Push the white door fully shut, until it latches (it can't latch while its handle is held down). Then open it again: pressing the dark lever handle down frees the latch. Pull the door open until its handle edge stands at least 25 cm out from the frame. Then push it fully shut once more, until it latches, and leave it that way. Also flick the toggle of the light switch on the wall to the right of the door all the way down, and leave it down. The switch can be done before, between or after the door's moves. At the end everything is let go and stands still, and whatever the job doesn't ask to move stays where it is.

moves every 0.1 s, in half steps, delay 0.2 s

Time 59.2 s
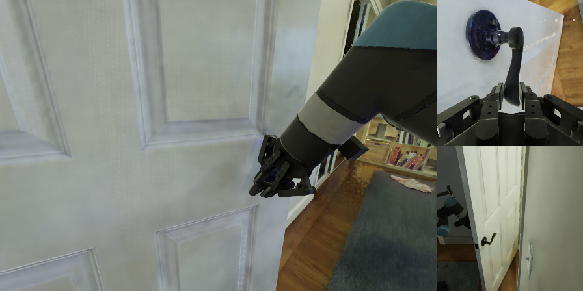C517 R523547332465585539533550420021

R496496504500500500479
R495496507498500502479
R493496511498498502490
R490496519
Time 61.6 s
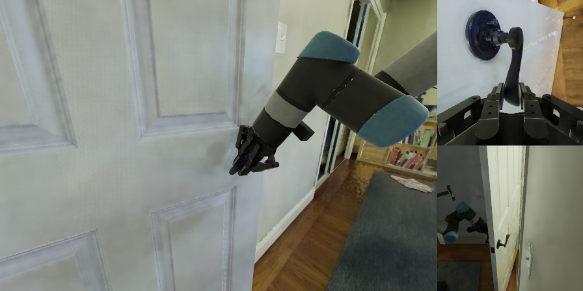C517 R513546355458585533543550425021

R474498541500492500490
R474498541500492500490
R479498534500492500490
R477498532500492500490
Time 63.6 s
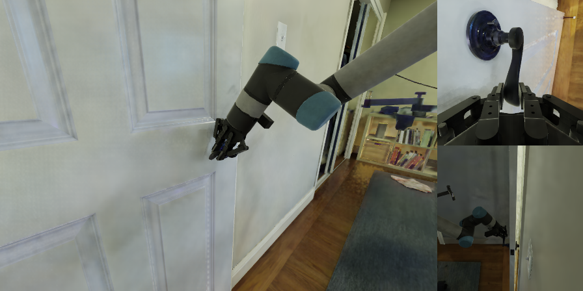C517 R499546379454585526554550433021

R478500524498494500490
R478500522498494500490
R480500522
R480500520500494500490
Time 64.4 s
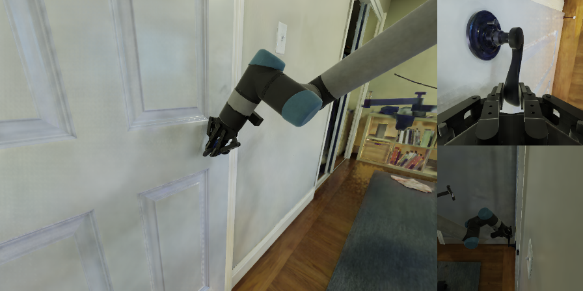C517 R494546385453585524557550435021

R489500509
R489500509
R489500507
R491500507
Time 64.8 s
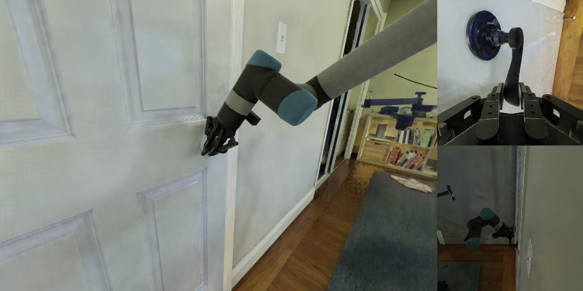C517 R493546387452585523558550436021

R491500507500498500490
R492500505
R492500505
R492500505
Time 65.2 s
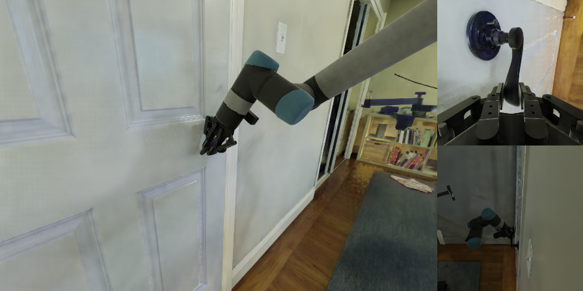C517 R492546388452585523558550436021

R492500505500496500490
R492500505
R492500503
R494500503
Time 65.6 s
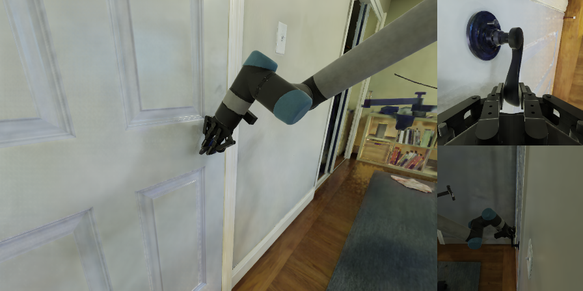C517 R491546389452585523559550437021

R494500503
R494500505
R492500505
R494500503
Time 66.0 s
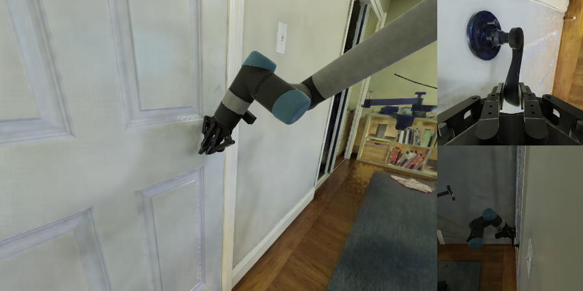C517 R490546389452585523559551437021

R496500500
hold
hold
hold
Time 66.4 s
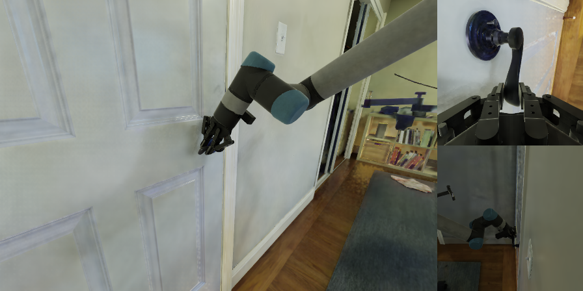C517 R490546389452585522560550437021

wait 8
R500510498511500489490
R501520494522500476490
R502530496535500465490
R504538496542500456490
R504542500546500453490
R506544501548500451490
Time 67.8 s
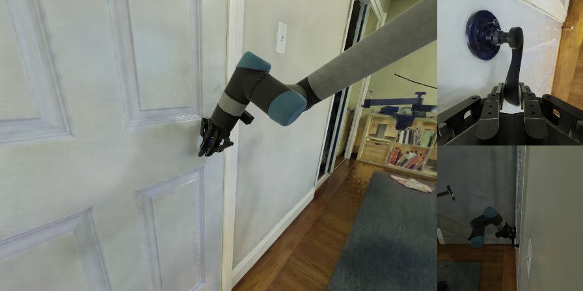C517 R490549389460587531565550442021

R509544505547500449490
R511544507549500449490
R513542511549502449490
R515542513549502449490
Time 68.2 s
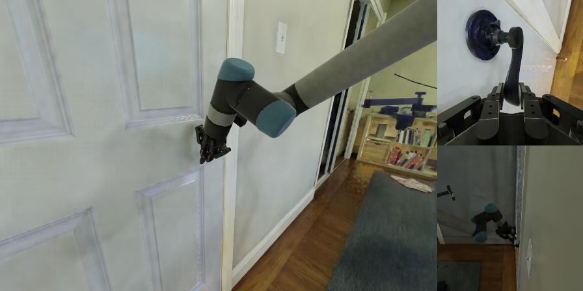C517 R491554390478585548574547452021

R518532502536502460490
R522522494525504471490
R524512480511506487490
R525504471502506496490
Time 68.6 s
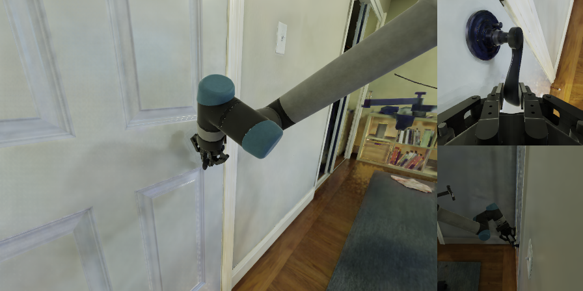C517 R492558391493577563582540460021

R527502463494508505490
R528498459491508507490
R530496455489508509490
R530494455489508511490
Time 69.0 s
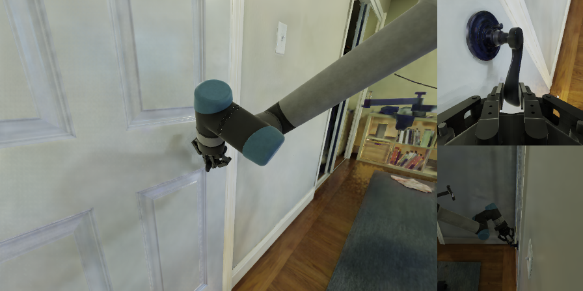C517 R495558388496577564582540458021

R530494453489508511490
R524496461491506509490
R524496459491506509490
R524494459489506511490
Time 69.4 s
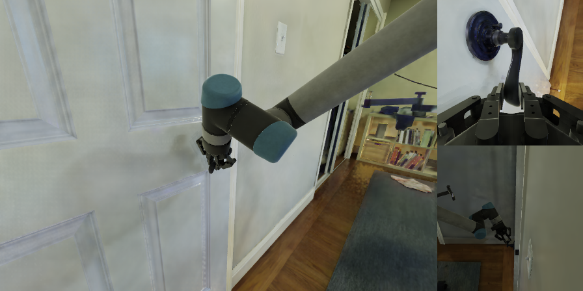C517 R498557383494579561578541453021

R524494458489506511490
R526492453489508513490
R526492453487508513490
R525492451487508513490
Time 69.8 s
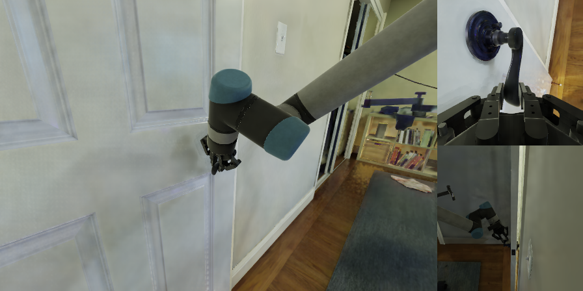C517 R501556379492581558575543450021

R525490451487508513490
R520492460489506511490
R520492460491506511490
R520492460491506511490
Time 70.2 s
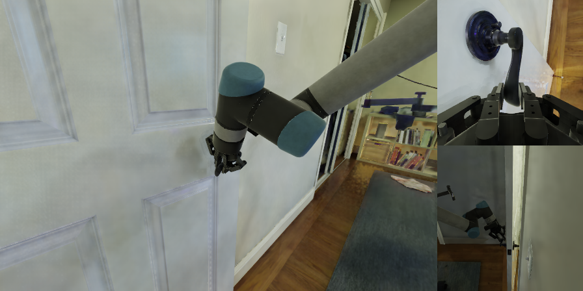C517 R503555374490583555571545445021

R522492456489506513490
R524492454489508513490
R523490452489508515490
R523490452489508515490
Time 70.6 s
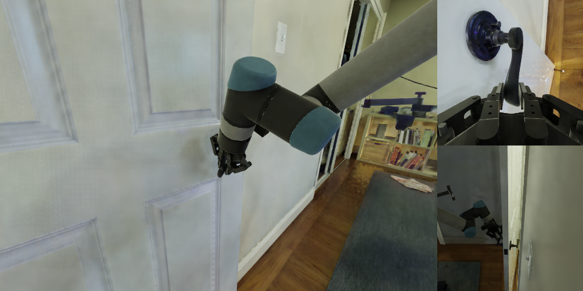C517 R506554370487584552567546442021

R523490450489508515490
R518492460491506511490
R518490458491506511490
R518490458491506513490
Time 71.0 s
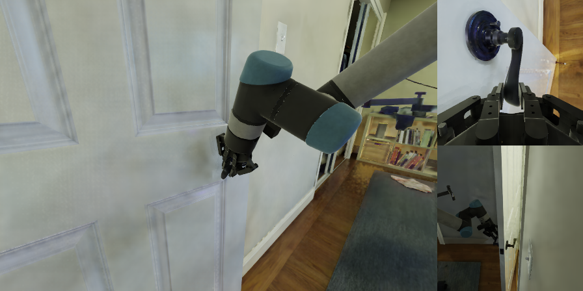C517 R509553365484586549562547438021

R520490454491506513490
R521490452489506515490
R521488450489508515490
R521488450489508515490
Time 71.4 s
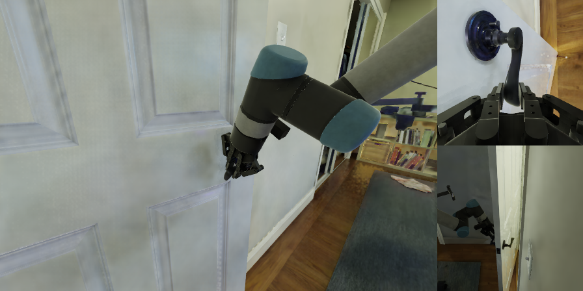C517 R511552360481586547558548434021

R521488450489508515490
R516490458491506513490
R516490458491506513490
R516490456493506513490
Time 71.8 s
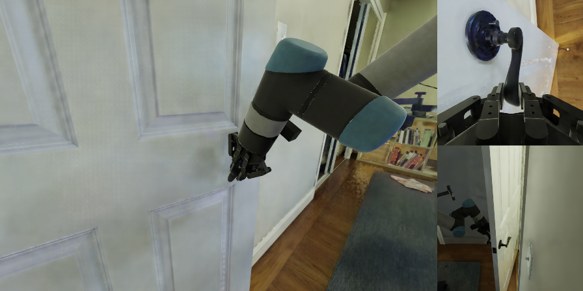C517 R513551355477587544553549431021

R518488454491506515490
R519488450491506515490
R519488450492506517490
R519486448492508517490
